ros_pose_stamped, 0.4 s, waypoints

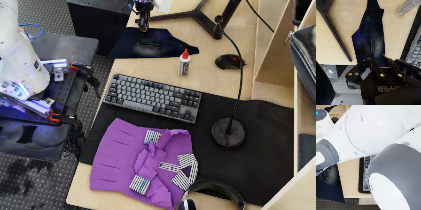R 405 274 112, 0 -1 -100, 0 -100 1, 36. Camera 608 -701 1120, -8 52 -85, 99 16 1
pose: {position: {x: 0.4054, y: 0.2744, z: 0.1121}, orientation: {x: 1.000, y: 0.000, z: 0.002, w: 0.004}}
gripper: {position: 0.0360}

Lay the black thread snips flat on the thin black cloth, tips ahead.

pose: {position: {x: 0.4078, y: 0.2763, z: 0.1121}, orientation: {x: 1.000, y: 0.001, z: 0.001, w: 0.003}}
gripper: {position: 0.0358}
